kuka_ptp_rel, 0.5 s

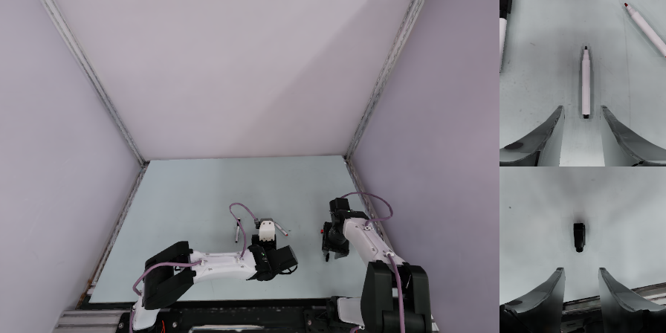R joints -6 80 47 -51 4 10, 204 -332 57, 11 -8 -99, -30 -95 4, 34. L joints -73 119 81 -31 -51 -63, 236 -81 54, 81 2 -59, 1 -100 -1, 34. Camera -86 -54 864, 68 2 -74, -1 -100 -3

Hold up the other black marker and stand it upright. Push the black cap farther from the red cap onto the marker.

R: PTP_REL {A1 -0.10, A2 -0.20, A3 -0.16, A4 0.23, A5 -0.22, A6 -0.11}
R: GRIP(34.3)
L: PTP_REL {A1 -0.10, A2 0.00, A3 -0.02, A4 0.12, A5 -0.16, A6 -0.02}
L: GRIP(34.1)
